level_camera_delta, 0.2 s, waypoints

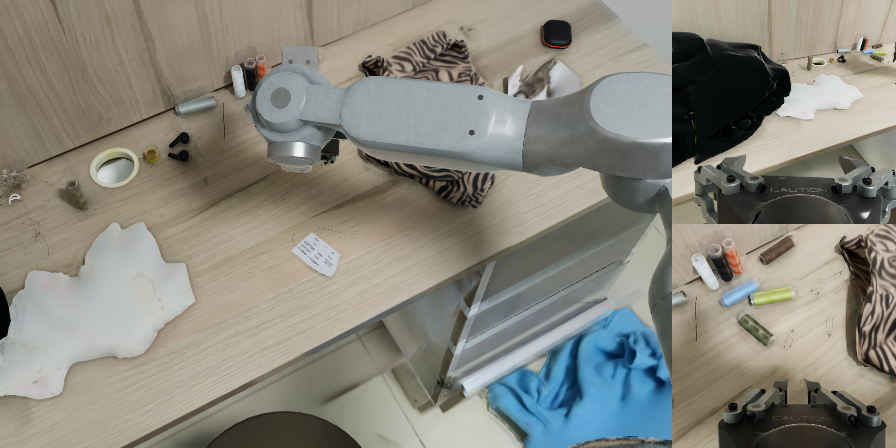R -40 937 648, 2 92 40, 100 0 -6, 18. L -398 773 23, -6 59 81, 100 -2 9, 101. Camera 977, 0 87 50, 100 0 0

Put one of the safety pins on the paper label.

R500505524499516500501
